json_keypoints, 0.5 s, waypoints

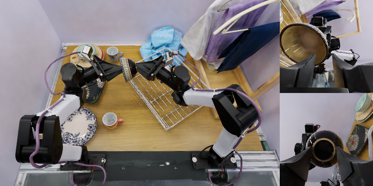R 373 40 247, 62 77 16, 31 -6 -95, 53. L 334 127 282, 51 -85 8, -27 -7 96, 38. Camera -111 42 853, 49 -1 -87, -1 -100 0
{"right": {"points": [298.6, -52.4, 228.2, 361.1, 42.2, 282.0, 384.0, 38.1, 212.4]}, "left": {"points": [272.5, 229.4, 271.7, 326.2, 124.9, 309.6, 342.0, 128.9, 254.0]}}

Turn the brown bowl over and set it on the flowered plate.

{"right": {"points": [298.4, -52.5, 228.8, 367.2, 41.0, 263.9, 377.7, 39.1, 232.1]}, "left": {"points": [280.7, 211.9, 280.5, 335.9, 108.3, 318.9, 352.7, 113.0, 263.1]}}
